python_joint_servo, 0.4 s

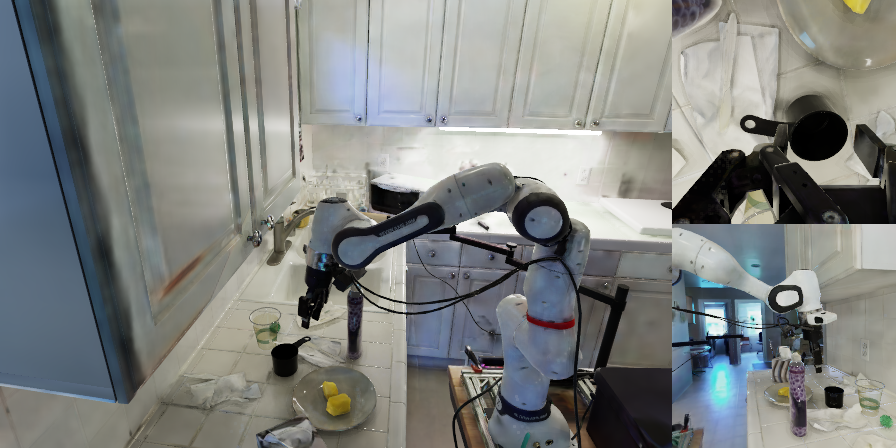R joints 8 -5 -19 -122 7 127 10, 561 -91 164, 18 7 -98, 42 90 14, 50. Camera 473 861 820, 2 -93 -37, -100 -2 0
arm.servo_j([0.140, -0.096, -0.337, -2.133, 0.114, 2.219, 0.177])
arm.gripper.move(0.050)

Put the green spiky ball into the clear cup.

arm.servo_j([0.085, 0.017, -0.435, -2.007, 0.306, 2.215, -0.439])
arm.gripper.move(0.049)
